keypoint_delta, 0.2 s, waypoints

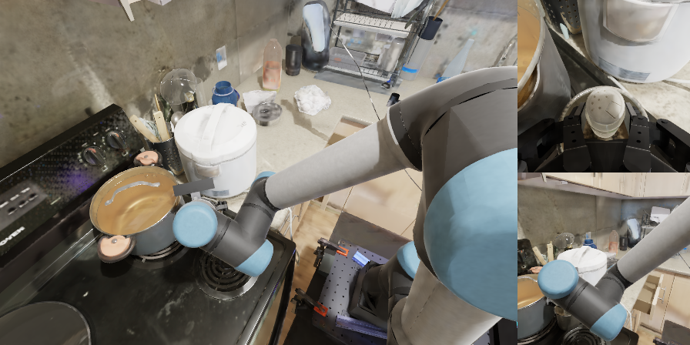R -160 599 392, -17 77 62, 96 -1 26, 42. Camera 885, 0 75 66, 100 0 0

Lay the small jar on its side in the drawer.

R500500500538500511461500490
